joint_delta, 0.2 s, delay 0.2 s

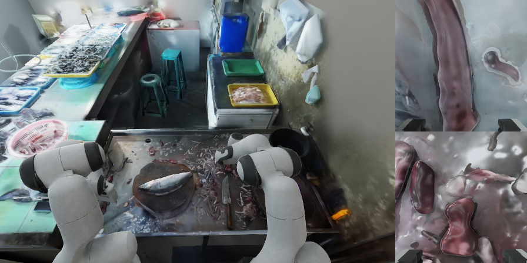R joints 15 43 -6 -109 8 151 53, 608 -223 71, 0 0 -100, -8 -100 0, 67. L joints 19 30 15 -143 10 157 75, 308 567 48, -32 3 -95, -12 -99 0, 62. Camera -86 -12 1129, 68 2 -73, 4 -100 1

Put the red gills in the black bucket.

R500500500500501500500503 L514525496503498530507499
